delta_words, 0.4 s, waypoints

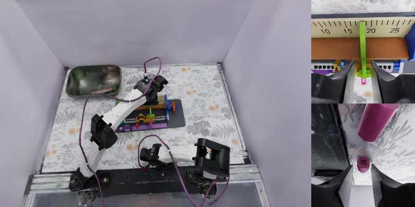R 106 948 160, 25 97 3, -11 0 99, 34. L -27 823 459, -6 88 47, 100 3 8, 25. Camera 966, 1 88 48, 100 -1 0

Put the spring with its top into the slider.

R left 3 down 4 away 2 tipleft 1 open 1 L up 26 near 3 tipaway 2 ccw 1 tipright 1 open 1
